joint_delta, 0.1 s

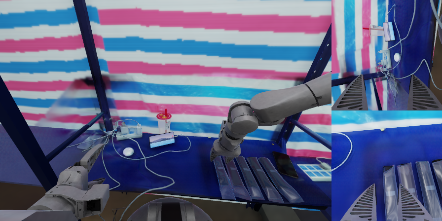R joints 39 -54 -150 -127 152 2 -52, 235 -238 49, 35 -8 -93, -21 -98 0, 59. L joints 153 -17 -14 -164 83 -21 -27, 108 260 173, 93 0 -38, -38 3 -93, 119. Base. Camera -241 25 565, 89 0 -45, 0 -100 0

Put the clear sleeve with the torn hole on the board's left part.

R506497492502492484510501 B500500500
